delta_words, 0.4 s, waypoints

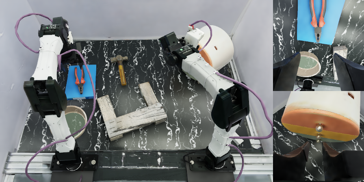R 246 717 615, 62 41 67, 74 -2 -67, 30. L -301 757 572, -7 96 27, 97 1 23, 72. Camera 944, 0 86 50, 100 0 0

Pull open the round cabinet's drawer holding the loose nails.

R right 24 down 2 away 18 ccw 2 close 1 L right 0 open 1
